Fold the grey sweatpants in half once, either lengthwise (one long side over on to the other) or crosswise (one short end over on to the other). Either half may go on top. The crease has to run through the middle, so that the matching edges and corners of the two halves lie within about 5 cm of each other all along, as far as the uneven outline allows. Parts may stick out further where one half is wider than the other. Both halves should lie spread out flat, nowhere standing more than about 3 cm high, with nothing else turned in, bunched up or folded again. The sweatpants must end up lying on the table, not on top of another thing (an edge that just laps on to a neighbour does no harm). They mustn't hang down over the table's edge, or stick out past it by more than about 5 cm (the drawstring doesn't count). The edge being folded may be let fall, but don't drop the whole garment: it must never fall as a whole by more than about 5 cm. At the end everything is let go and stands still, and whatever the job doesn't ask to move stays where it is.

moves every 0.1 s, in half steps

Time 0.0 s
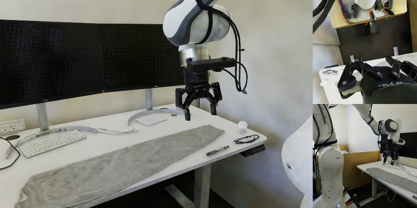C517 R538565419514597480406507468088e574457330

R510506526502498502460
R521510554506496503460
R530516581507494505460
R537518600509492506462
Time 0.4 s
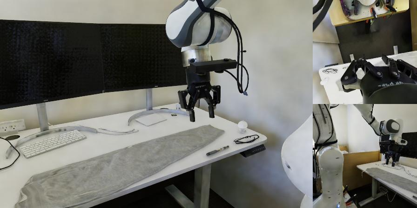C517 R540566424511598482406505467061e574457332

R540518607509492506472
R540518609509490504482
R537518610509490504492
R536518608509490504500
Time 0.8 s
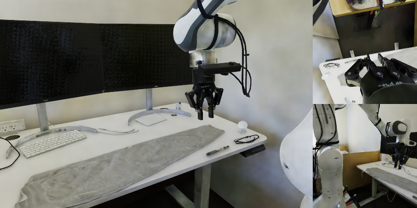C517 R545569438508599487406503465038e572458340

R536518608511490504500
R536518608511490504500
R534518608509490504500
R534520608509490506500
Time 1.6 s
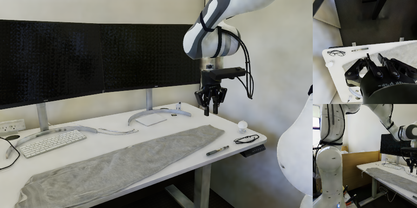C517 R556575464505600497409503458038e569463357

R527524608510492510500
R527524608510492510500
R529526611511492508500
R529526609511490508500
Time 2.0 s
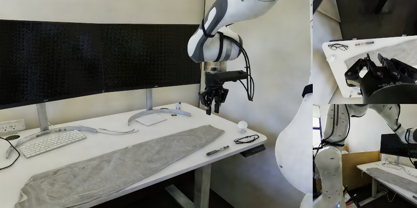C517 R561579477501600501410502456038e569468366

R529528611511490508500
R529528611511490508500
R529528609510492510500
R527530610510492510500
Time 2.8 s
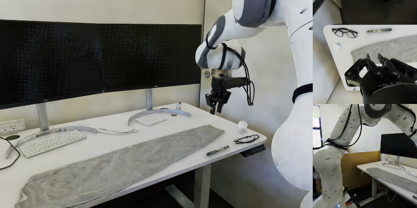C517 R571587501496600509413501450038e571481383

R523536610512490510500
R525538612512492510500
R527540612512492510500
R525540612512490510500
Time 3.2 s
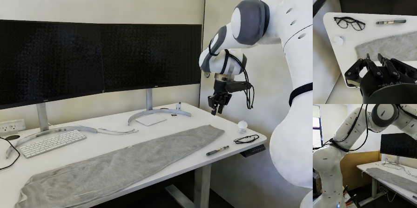C517 R576593515492599514415500447038e574492392

R523544608512490510500
R521542601510490510500
R517538588508492510500
R513532577508492510500
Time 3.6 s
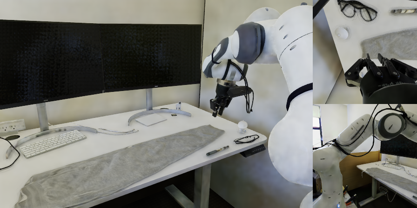C517 R580600527489598518416501445038e577504400

R508520558507494507500
R503514549505494507500
R501510541503494507500
R500508536503494507500
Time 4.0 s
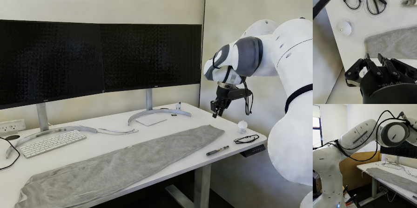C517 R582603533488597520417501444038e579513403

R500508533503494507500
R503510529503494507500
R501510527503494507500
R501508527503494507500
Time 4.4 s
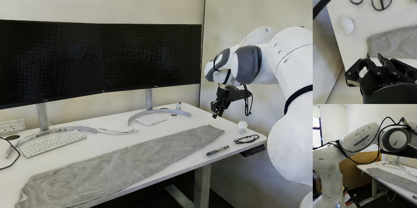C517 R583605536487597521418501443038e580518404

R500506524503494507500
R499502518503494507500
R498500514501496506500
R496498509501496506500
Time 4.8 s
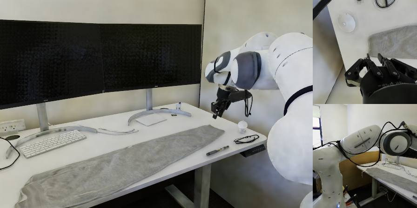C517 R583606538486597522418501443038e581522405

R495496507501496506500
R495496505501496504500
R495496505499496504500
R497496504
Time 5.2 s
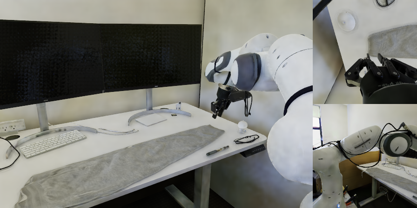C517 R583606538485596522418500442038e581523406

R499498504
hold
hold
hold
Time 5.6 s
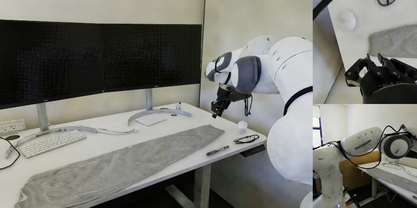C517 R583606539484596522419499441038e582525406

hold
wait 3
R506520503502500502500
R511540508504500503500
R511538508
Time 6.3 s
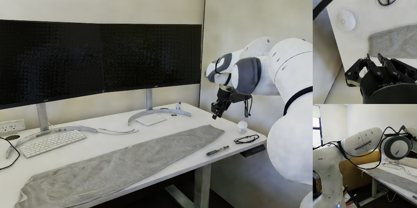C517 R583608538483596521419498441038e582527406

R512546512506502503500
R509542518508502501500
R507540519510502502500
R505532519510502502500
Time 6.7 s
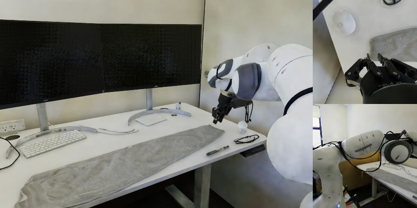C517 R584614538482596521419498441038e583530406

R505526519508502501500
R505522517508502501500
R503520517508502499500
R503518515508500499500
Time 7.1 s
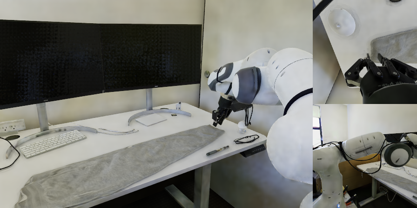C517 R585618539481596522419497442038e583533407

R501518514508500499500
R501518514508500501500
R504514513508502501500
R504512513508502501500
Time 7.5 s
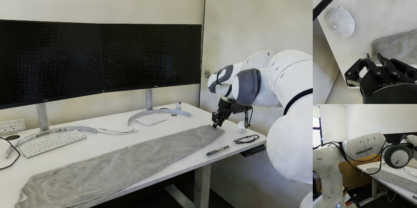C517 R585620539480595523419497442038e584535407

R504508513508502499500
R502506513506502499463
R502504511506500499463
R502504511506500499466
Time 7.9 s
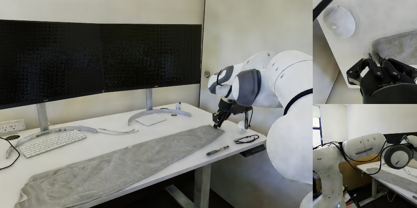C517 R585621539480595524419498442020e584535407

R502502511506502499476
R502502511506502499486
R501504506504502499491
R501504504502500498491
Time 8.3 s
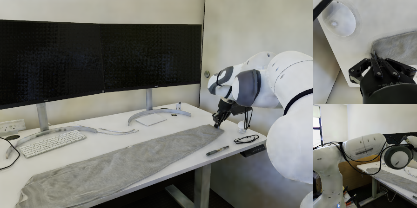C517 R585621541480595526419499442010e584536407

R502502500500500498491
hold
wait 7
R501464496
R499428496
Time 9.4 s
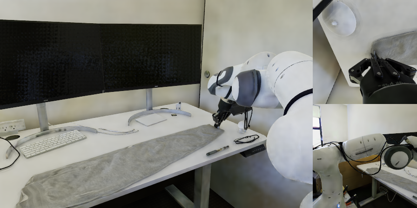C517 R585620541481594527419500442010e584534407

R492382488
R483346479
R468332462
R457330444494502501491
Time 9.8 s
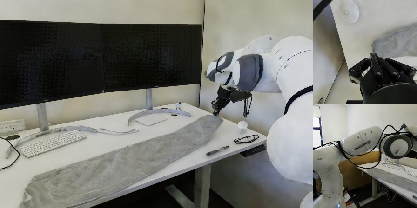C517 R582601543481593530419502441010e582522405

R442342425490502500491
R433352411489504502491
R422362401488504500491
R444404413488506500491
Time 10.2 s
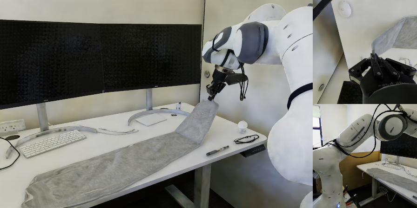C517 R571579537479593530420502440009e578502398

R443406411490506500491
R443402411490506498491
R433386409492506499491
R425370405492506499491
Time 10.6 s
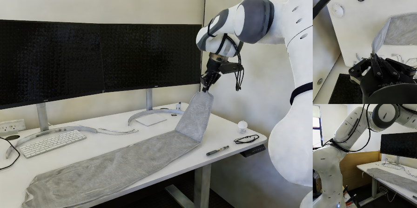C517 R561565529479593529420501440009e575489390

R420362402492506499491
R418362400492506499491
R420366400492506497491
R418374400492506497491
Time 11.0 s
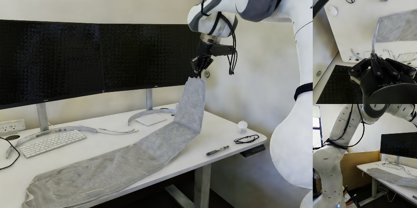C517 R548545519478593529420500440009e571478380

R416378402492506497491
R412384401492506497491
R410388401494506497491
R406394398494506497491
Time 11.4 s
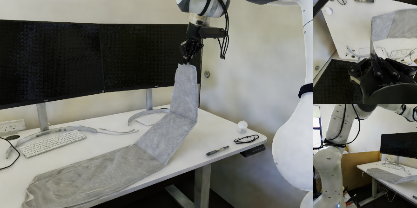C517 R533528508478593529420500440009e568471370

R405398396494506499491
R399404395494506499491
R397408394494506497491
R409424405494506497491
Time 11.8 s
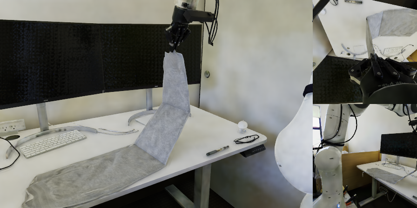C517 R516514495478593528420499439009e565466362

R422438415496508497491
R434448425496508497491
R454462441497508495491
R452466441497506495491
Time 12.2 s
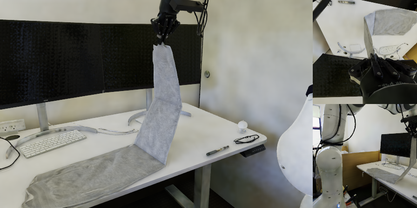C517 R505507487478593528420499440009e564464357

R448468438497506495491
R439466432496506497491
R450468440496506497491
R448470438496506497491
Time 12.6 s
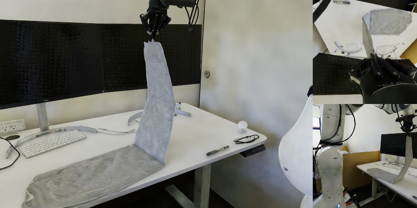C517 R496504480477593528420499439009e563463355

R444474437497508495491
R437476432497508495491
R448478440497508495491
R446482440499506496491
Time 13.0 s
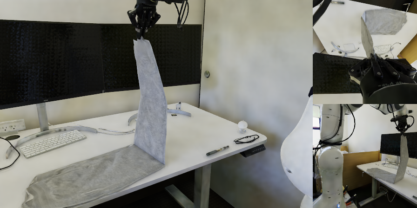C517 R485502472477593528420499440009e561463352

R446486438499506496491
R439490434499506496491
R450492440499508496491
R450498440499508496491
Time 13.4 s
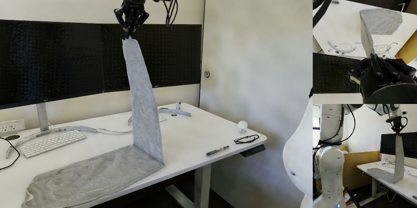C517 R475502465477593528421499439009e559463351

R448504440499508496491
R442510437498508498491
R453508447498508498491
R450514448500508498491
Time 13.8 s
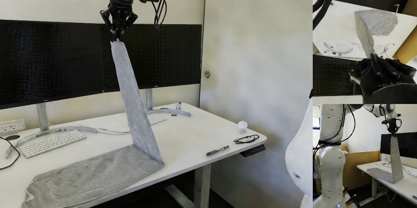C517 R465504457478594526421498439009e558463349

R448520450502508498491
R438524446502508498491
R447518454502508498491
R447522456502508498491
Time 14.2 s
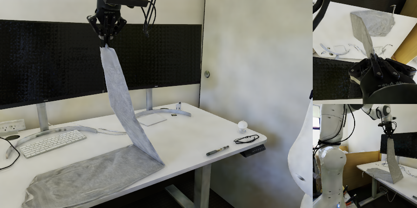C517 R457508449479594526420499440009e556463348

R444528460502508500491
R439536457502508500491
R447530464502506500491
R445536466502506500491
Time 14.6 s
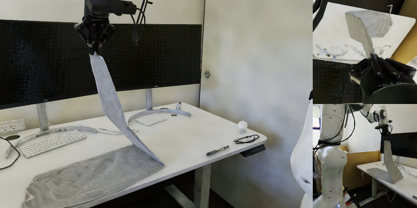C517 R449515443479594526420499439009e554463348

R445540466504506501491
R442546463504508501491
R449538469504508501491
R449542469504508501491
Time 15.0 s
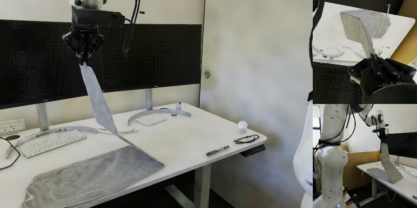C517 R441522437479594526420499440009e552464348

R448546471502506500491
R445554468502506500491
R454544475502506502491
R454548475504508503491
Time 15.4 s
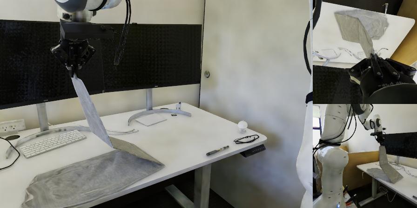C517 R434531432479594526420499439009e548465349

R452552475504508503491
R448558471504508503491
R454546475504506503491
R454550475504506503491
